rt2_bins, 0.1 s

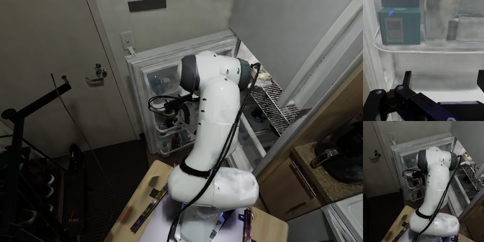R 520 420 96, 59 79 -18, 80 -60 0, 88. Camera -197 1 950, 54 26 -80, 44 -90 0

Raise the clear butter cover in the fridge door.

0 131 132 128 128 128 128 0
